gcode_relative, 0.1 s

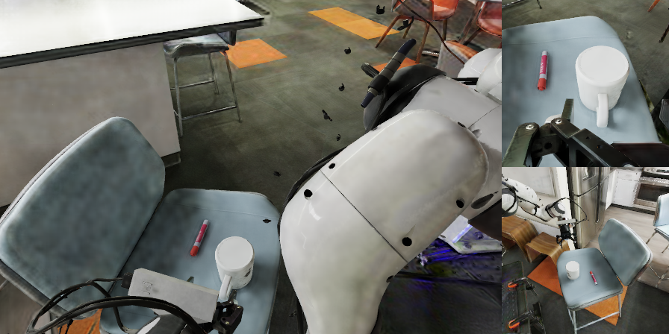R 528 234 166, -17 -82 -54, -98 19 2, 89. Camera 439 504 759, 6 -73 -68, -99 -12 3

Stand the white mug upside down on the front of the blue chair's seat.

G91 G1 X0.5 Y-0.3 Z0.1 A0.0 B0.0 C0.0 S88.4
